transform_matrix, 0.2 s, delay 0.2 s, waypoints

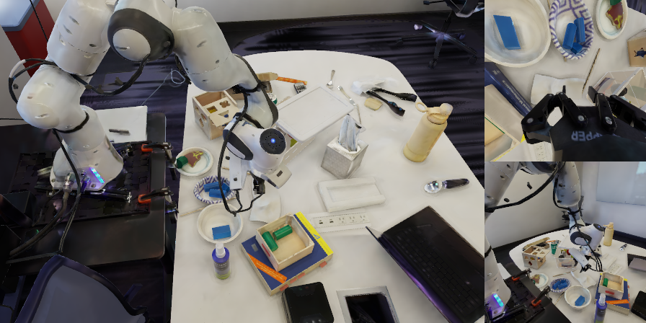R 501 -63 112, -6 32 -95, 10 94 31, 56. Camera 353 -753 1087, 9 62 -78, 99 -14 0
matrix: -0.994 0.095 -0.061 0.501 0.071 0.944 0.321 -0.063 0.088 0.315 -0.945 0.112; gripper: 0.056

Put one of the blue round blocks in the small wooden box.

matrix: -0.949 0.312 -0.045 0.377 0.298 0.933 0.201 -0.056 0.104 0.177 -0.979 0.127
